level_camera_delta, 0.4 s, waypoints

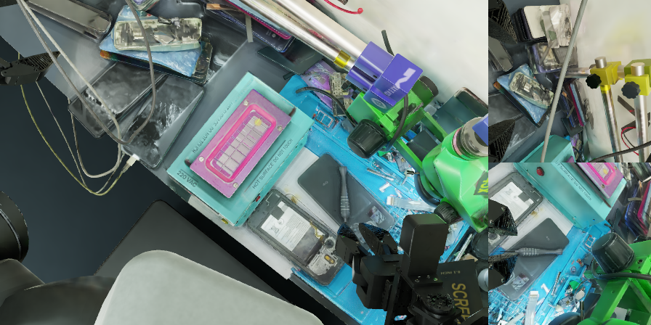R 169 992 55, -20 81 55, 98 21 5, 22. L -282 887 344, 71 58 41, 50 0 -87, 92. Camera 1073, 0 99 16, 100 0 0

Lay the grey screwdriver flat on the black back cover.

R501499498500500500501
